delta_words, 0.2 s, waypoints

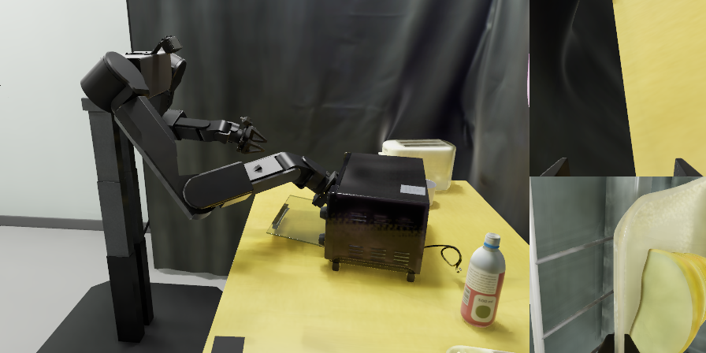R 238 495 1117, 81 57 -17, 55 -83 -11, 4. L -7 458 1613, 94 34 -2, -19 46 -87, 49. Camera 589, 0 34 94, 100 0 0

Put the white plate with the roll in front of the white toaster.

R left 7 up 12 away 2 close 4 L right 0 tipaway 0 open 1
